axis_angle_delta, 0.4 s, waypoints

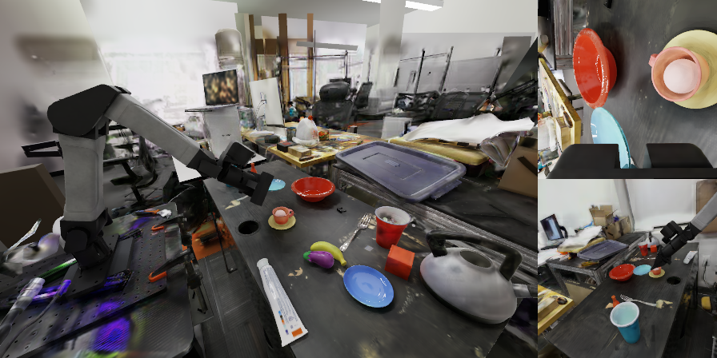R 497 13 104, 76 14 -64, -62 -18 -77, 1. Camera 267 -546 419, 39 82 -42, 88 -47 -9

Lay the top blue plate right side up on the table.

position: -1.8 3.9 -6.2; rotation: 0.03 0.29 0.96 2.7; gripper: 0.0
